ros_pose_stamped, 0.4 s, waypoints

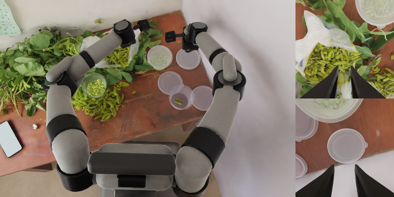R 547 -204 123, 1 -1 -100, 100 -1 1, 33. L 539 67 163, 10 -9 -99, -91 -42 -5, 20. Camera -27 -28 1186, 29 0 -96, 3 -100 1
right_pose: {position: {x: 0.5467, y: -0.2042, z: 0.1235}, orientation: {x: 0.709, y: 0.705, z: 0.001, w: 0.006}}
right_gripper: {position: 0.0333}
left_pose: {position: {x: 0.5386, y: 0.0671, z: 0.1633}, orientation: {x: 0.839, y: -0.540, z: 0.064, w: 0.010}}
left_gripper: {position: 0.0201}

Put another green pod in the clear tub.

right_pose: {position: {x: 0.5465, y: -0.2043, z: 0.1236}, orientation: {x: 0.709, y: 0.705, z: 0.001, w: 0.006}}
right_gripper: {position: 0.0338}
left_pose: {position: {x: 0.5847, y: 0.1141, z: 0.1297}, orientation: {x: 0.878, y: -0.471, z: 0.081, w: 0.001}}
left_gripper: {position: 0.0212}
